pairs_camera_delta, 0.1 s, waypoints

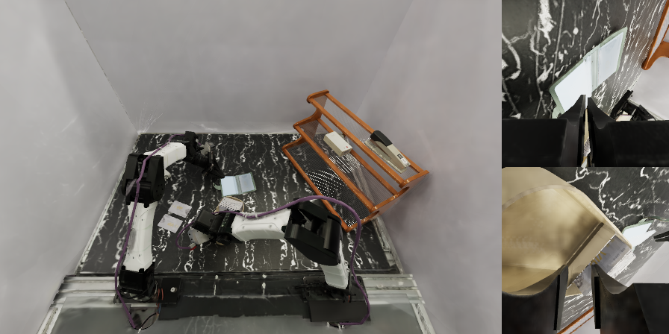R -95 200 817, -24 9 97, -39 -92 -2, 27. L -130 35 949, 75 32 58, 64 -54 -54, 0. Camera 812, 1 -62 -79

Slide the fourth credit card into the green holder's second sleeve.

R: position x=-2 y=-3 z=-1 rotation rx=-3.7 ry=+0.1 rz=+11.4 grip=-6 | L: position x=+1 y=+0 z=+0 rotation rx=+0.4 ry=-0.2 rz=-0.1
